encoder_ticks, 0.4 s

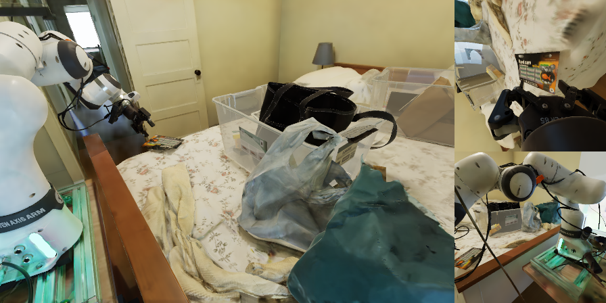R joints 70 71 -5 -54 -31 92 48, 396 533 70, 39 -64 -67, -33 58 -75, 87. Camera 203 -547 534, 44 75 -50, 85 -52 -4
2849,2858,1993,1433,1693,3097,2590,87

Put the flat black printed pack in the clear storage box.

2852,2896,1992,1471,1692,3099,2576,87
